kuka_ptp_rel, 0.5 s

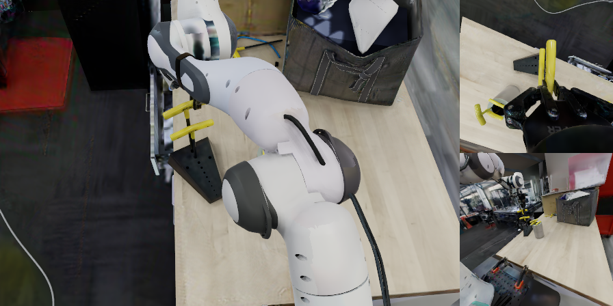R joints 10 44 7 -64 1 105 82, 716 210 266, -7 9 -99, 93 37 -4, 19. Camera -76 181 1197, 56 -4 -83, -9 -100 -1

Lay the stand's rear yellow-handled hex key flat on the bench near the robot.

PTP_REL {A1 -1.06, A2 -1.83, A3 -0.70, A4 -3.14, A5 0.51, A6 3.51, A7 -0.86}
GRIP(0.0)
